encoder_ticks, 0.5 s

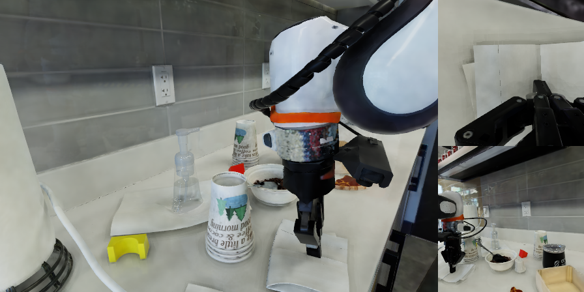R joints 17 -11 24 -163 12 145 5, 250 208 23, -13 -5 -99, -41 91 0, 0. Camera 72 536 320, 75 -58 -31, -62 -79 -3
2236,1924,2324,194,2184,3696,2109,0

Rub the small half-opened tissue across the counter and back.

2228,1952,2327,192,2176,3724,2112,0
